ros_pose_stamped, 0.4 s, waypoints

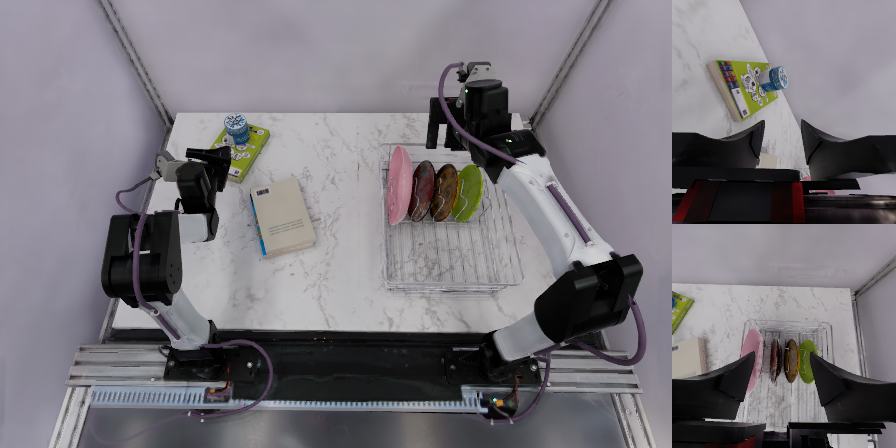R 431 -214 290, 86 3 -51, 3 -100 -1, 84. L 475 326 147, 96 16 -21, 26 -39 88, 58. Camera -172 16 928, 51 2 -86, 1 -100 -2
right_pose: {position: {x: 0.4311, y: -0.2139, z: 0.2899}, orientation: {x: -0.869, y: -0.010, z: -0.495, w: 0.009}}
right_gripper: {position: 0.0840}
left_pose: {position: {x: 0.4746, y: 0.3260, z: 0.1470}, orientation: {x: 0.620, y: 0.470, z: 0.557, w: 0.290}}
left_gripper: {position: 0.0577}

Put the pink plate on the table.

right_pose: {position: {x: 0.4292, y: -0.2199, z: 0.2859}, orientation: {x: -0.871, y: -0.004, z: -0.491, w: 0.002}}
right_gripper: {position: 0.0753}
left_pose: {position: {x: 0.4355, y: 0.2654, z: 0.1270}, orientation: {x: 0.727, y: 0.396, z: 0.485, w: 0.282}}
left_gripper: {position: 0.0527}
